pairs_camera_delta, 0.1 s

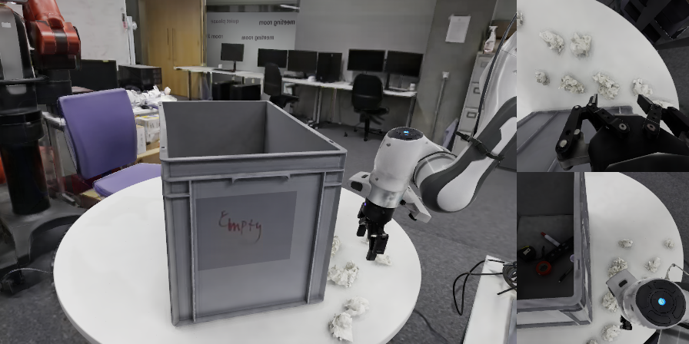R 286 203 923, -10 85 53, 3 53 -85, 87. Camera 649, 5 -93 -37

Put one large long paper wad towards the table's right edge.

position x=-10 y=+3 z=+41 rotation rx=-2.6 ry=-11.8 rz=-6.9 grip=+1
